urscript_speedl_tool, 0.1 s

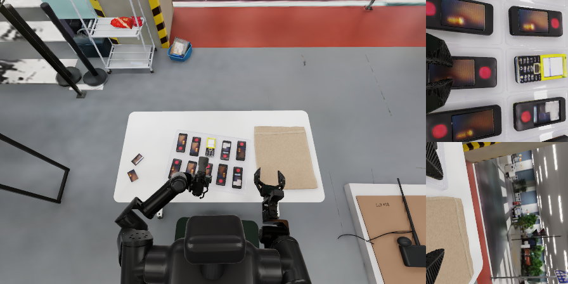R 280 1104 362, 13 12 98, 98 12 -14, 95. L -62 1214 342, 9 90 42, 98 -1 -19, 19. Camera 1243, -1 91 42, 100 2 0

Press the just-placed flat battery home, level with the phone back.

speedl(in_tool([0.000, 0.000, 0.000, 0.00, 0.00, 0.00]), a=5) # right
rq_move(0) # right
speedl(in_tool([0.024, -0.144, -0.102, 0.12, 0.04, -0.16]), a=5) # left
rq_move(99) # left
